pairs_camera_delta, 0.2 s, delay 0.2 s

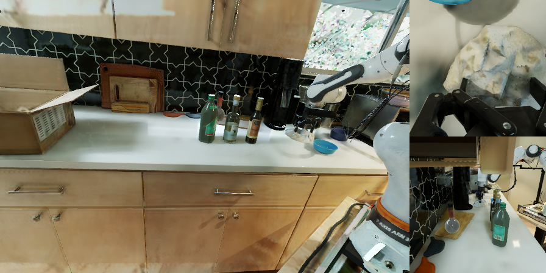R 595 -22 1130, -10 88 46, -99 -14 5, 88. Camera 445, 10 -89 -44

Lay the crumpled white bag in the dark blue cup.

position x=-3 y=+8 z=+5 rotation rx=+1.4 ry=+0.1 rz=+0.2 grip=+1
